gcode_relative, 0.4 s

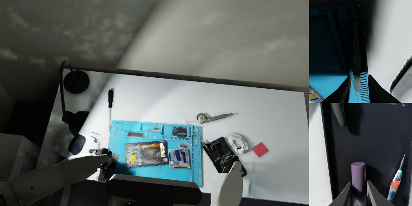R 409 -307 21, 28 -1 -96, 55 -82 17, 20. L 363 223 27, 18 6 -98, 9 99 8, 24. Camera 70 -1 1326, 42 3 -91, 10 -99 2

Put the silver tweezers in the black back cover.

T1 G91 G1 X-0.1 Y-1.1 Z4.0 A0.2 B0.1 C-0.1 S27.4
T2 G91 G1 X0.6 Y0.3 Z-6.1 A0.0 B-0.1 C0.1 S17.6
